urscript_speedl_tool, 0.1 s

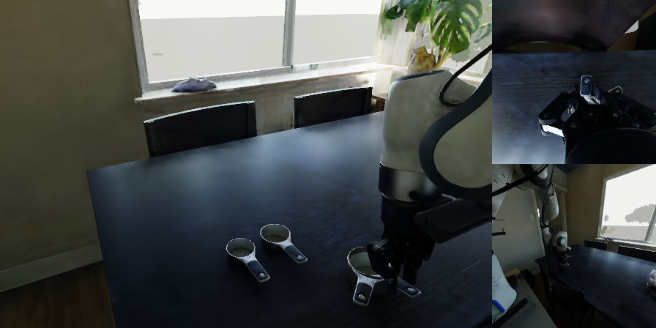R 263 432 411, 7 99 -14, -90 0 -44, 43. Camera 486, 0 45 89, 100 0 0

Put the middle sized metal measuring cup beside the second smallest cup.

speedl(in_tool([0.006, -0.003, -0.002, 0.00, 0.00, 0.00]), a=5)
rq_move(131)
